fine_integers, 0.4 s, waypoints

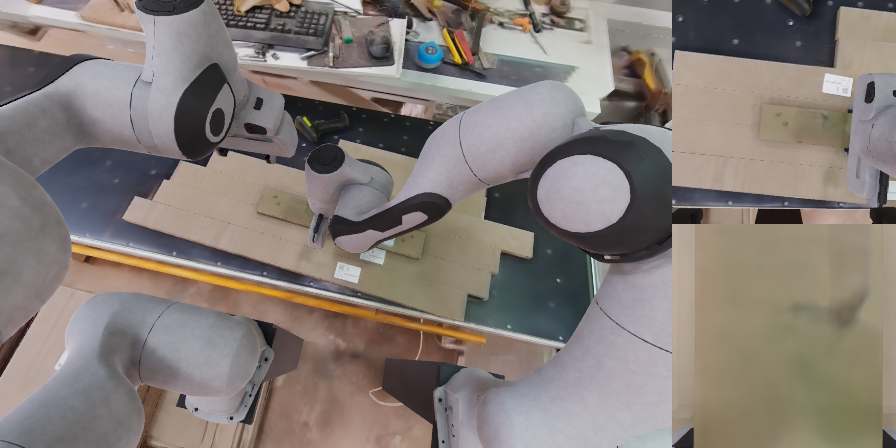R 354 134 37, -1 0 -100, 100 -9 -1, 69. L 333 278 323, 2 -2 -100, 2 -100 2, 78. Camera 32 51 827, 37 7 -93, 21 -98 1
35381,13413,3660,-23115,-21149,86,6872,33287,27818,32261,31194,377,265,7800

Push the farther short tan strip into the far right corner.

35454,13301,3843,-23216,-21162,118,7800,33284,27819,32257,31194,377,263,7800
